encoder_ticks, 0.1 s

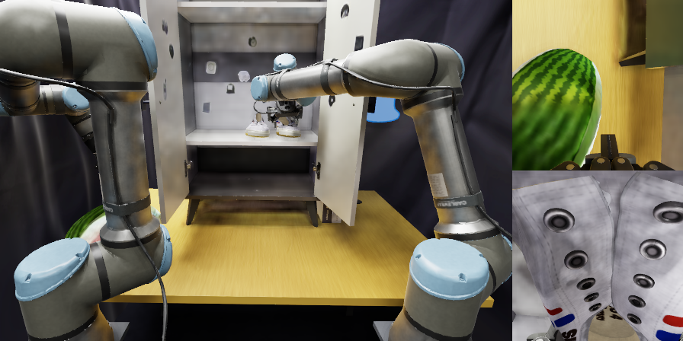R joints -56 -113 -73 -52 64 -154, 777 -135 373, 62 -8 -78, 2 100 -9, 76. L joints -51 -89 -106 -86 66 40, 482 432 235, 13 -45 -88, 0 -89 46, 0. Camera -457 -2 532, 96 -1 -28, -1 -100 1
1411,759,1221,1460,2778,294,76,1465,1030,839,1066,2794,2500,0

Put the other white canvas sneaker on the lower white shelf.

1409,756,1219,1465,2780,292,88,1465,1030,839,1066,2794,2500,0
